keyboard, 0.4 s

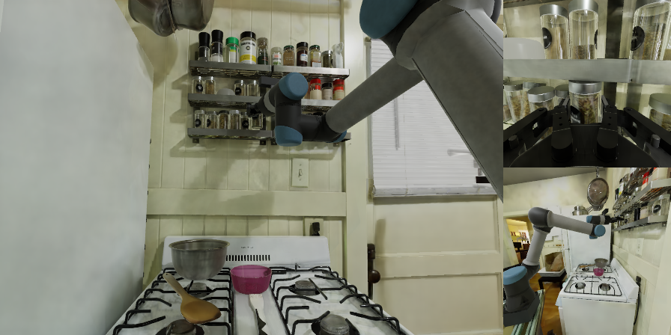R 18 -286 944, -34 0 94, 94 -1 34, 41. Camera 277, 0 -9 100, 100 -1 0

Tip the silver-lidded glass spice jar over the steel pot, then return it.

> f3 w5 x40
